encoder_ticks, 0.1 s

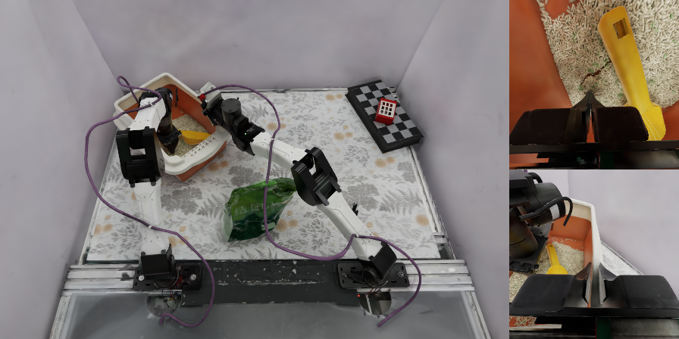R joints 44 153 132 18 3 -12, 545 207 157, 74 66 -7, 66 -71 23, 12. L joints 4 139 118 -66 -13 -37, 455 353 21, 5 22 -97, 67 -73 -13, 0. Camera -178 34 940, 51 1 -86, -1 -100 -1
2549,3793,3549,2248,2078,1908,12,2089,3628,3396,1299,1905,1629,0

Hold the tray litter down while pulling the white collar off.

2548,3772,3567,2233,2070,1907,0,2091,3644,3393,1312,1908,1622,0
